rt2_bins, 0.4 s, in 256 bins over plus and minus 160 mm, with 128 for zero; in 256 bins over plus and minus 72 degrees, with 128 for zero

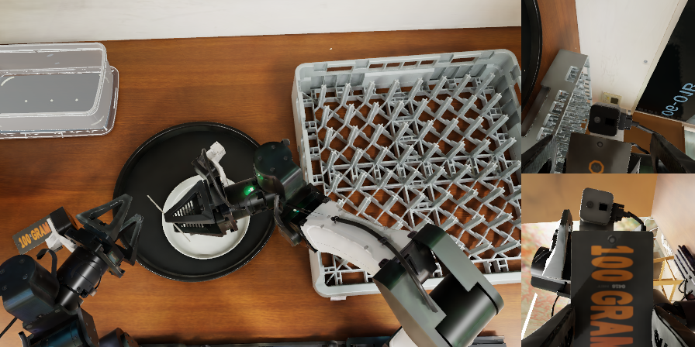R 215 135 232, -28 96 -5, -4 -6 -100, 48. L 231 211 234, 85 -50 -18, 24 6 97, 60. Camera 23 -7 900, 37 1 -93, -3 -100 -2

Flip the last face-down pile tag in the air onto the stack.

0 158 141 106 118 90 124 135 153 183 112 129 156 156 91
